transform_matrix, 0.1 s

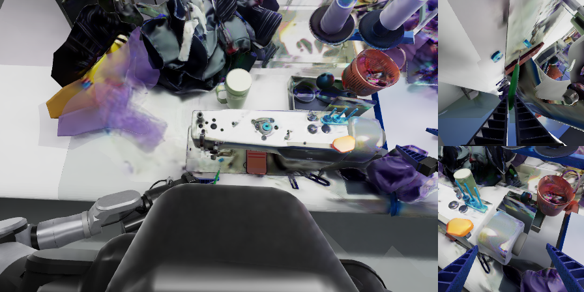R 334 -511 318, 70 41 -59, 49 -87 -3, 103. L 240 12 77, 43 -77 -47, 80 9 59, 11. Camera 120 -15 865, 30 1 -95, 4 -100 0
right matrix: 0.527 0.489 0.695 0.334 0.269 -0.872 0.409 -0.511 0.806 -0.028 -0.591 0.318; gripper: 0.103
left matrix: 0.415 0.802 0.429 0.240 0.632 0.085 -0.771 0.012 -0.655 0.591 -0.471 0.077; gripper: 0.011

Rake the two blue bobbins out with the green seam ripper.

left matrix: 0.414 0.808 0.419 0.219 0.628 0.080 -0.774 0.003 -0.659 0.583 -0.475 0.078; gripper: 0.000
